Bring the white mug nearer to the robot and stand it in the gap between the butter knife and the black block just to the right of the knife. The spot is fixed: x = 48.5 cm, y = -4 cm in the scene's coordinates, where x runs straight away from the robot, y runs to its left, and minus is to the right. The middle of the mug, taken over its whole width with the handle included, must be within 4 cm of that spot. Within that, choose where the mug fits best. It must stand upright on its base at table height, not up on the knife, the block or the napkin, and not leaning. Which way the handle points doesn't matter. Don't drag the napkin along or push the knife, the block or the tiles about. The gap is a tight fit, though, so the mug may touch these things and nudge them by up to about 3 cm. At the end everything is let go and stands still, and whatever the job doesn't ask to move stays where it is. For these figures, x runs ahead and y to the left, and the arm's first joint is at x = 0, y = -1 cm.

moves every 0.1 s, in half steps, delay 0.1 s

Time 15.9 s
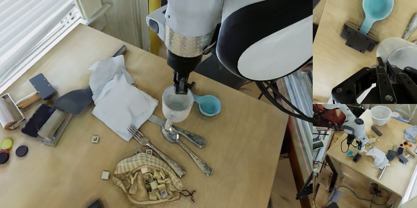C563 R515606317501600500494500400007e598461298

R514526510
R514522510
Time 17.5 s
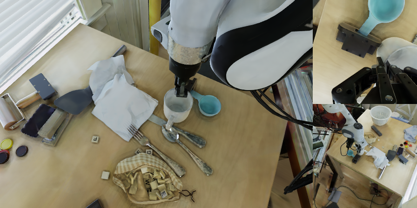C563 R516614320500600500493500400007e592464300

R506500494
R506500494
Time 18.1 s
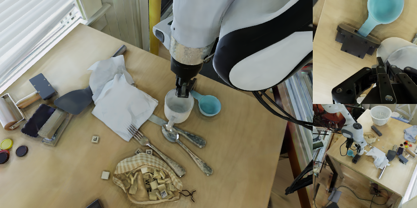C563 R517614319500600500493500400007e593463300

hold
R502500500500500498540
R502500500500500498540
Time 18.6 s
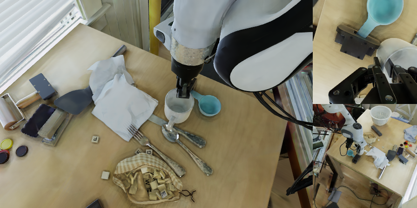C563 R518614319500600499493499400027e593463300

R496494502502500500540
R496492502502500500540
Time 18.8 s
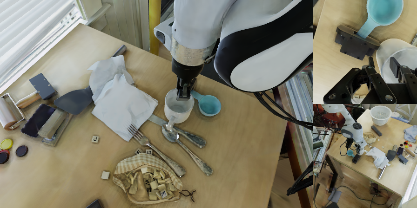C563 R518614319500600499493499400042e593463300

R496474502502500500540
R498458502502500500532
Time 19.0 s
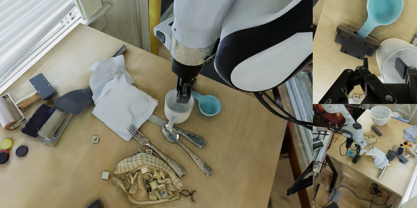C563 R517614319500600499493499400060e593463300

R500426502502500500523
R502400502502500500514
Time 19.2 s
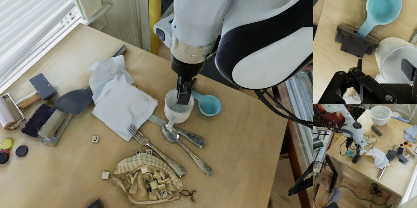C563 R517612319500600499493499400079e595462300

R506382504
R512374506
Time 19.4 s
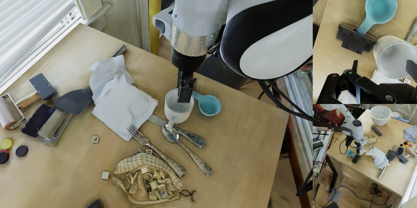C563 R517605318500600499494498400089e600460299

R518388506
R522406507
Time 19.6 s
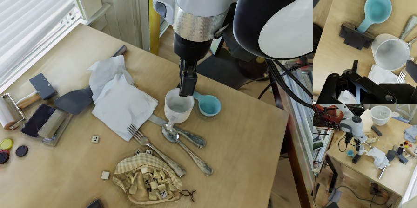C563 R517596318500600498494498400088e607457299

R520436507
R518462508
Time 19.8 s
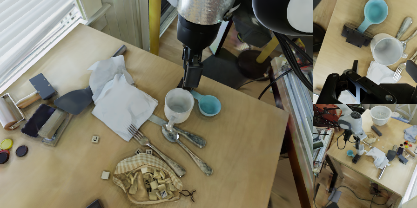C563 R518589318499600498494498400088e613455298

R512482508504504498500
R508494510504504498500
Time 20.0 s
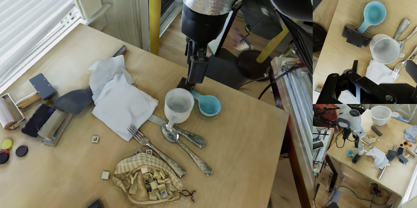C563 R519586318499600498494498400088e617455298

R504500510504504498500
R502500510504504498500
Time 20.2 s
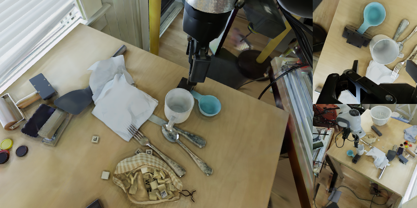C563 R520585318499600498494498400088e617454298

R502500510504504498500
R502500510504504498500
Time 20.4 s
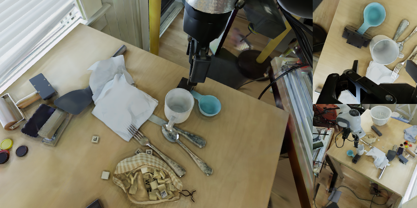C563 R520585318499600498494498400088e617454298

R500500508
R498500504
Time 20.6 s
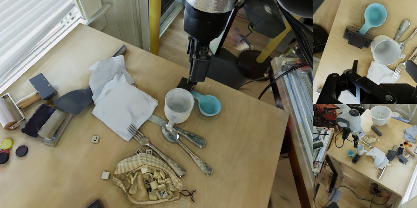C563 R520585319500600499493499400088e617454298

hold
hold
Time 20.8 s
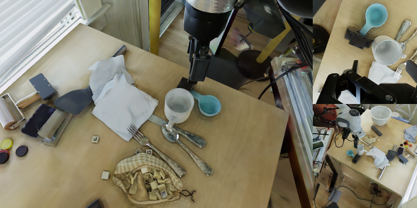C563 R520585319500600499492499400088e617455298

hold
hold
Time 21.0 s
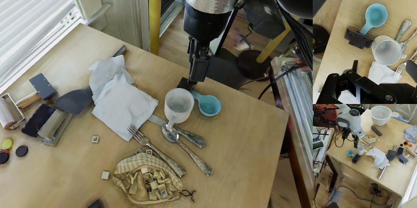C563 R520585319500600500492500400088e617455298

hold
hold
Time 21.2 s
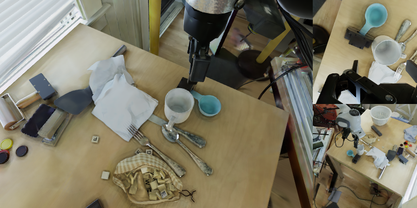C563 R520585319500600500492500400088e617455298

hold
hold
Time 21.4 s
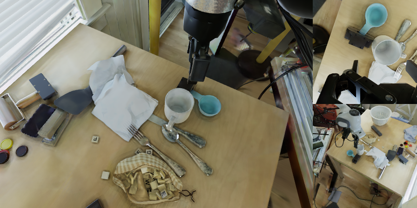C563 R520585319500600500492500400088e617455298

hold
hold
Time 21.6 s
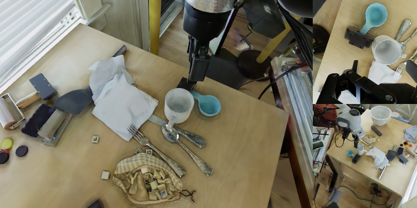C563 R520585319500600500492500400088e617455298

hold
hold
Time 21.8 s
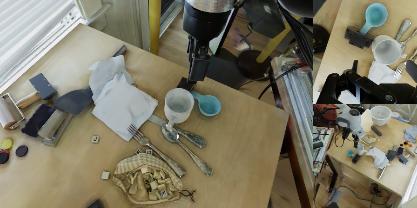C563 R520585319500600500492500400088e617455298

hold
hold
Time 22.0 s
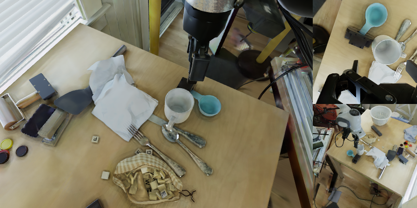C563 R520585319500600500492500400088e617455298

hold
hold
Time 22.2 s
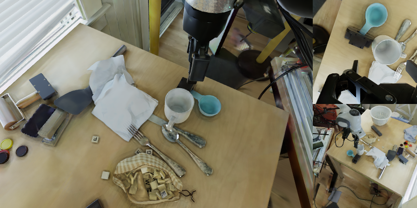C563 R520585319500600500492500400088e617455298

done
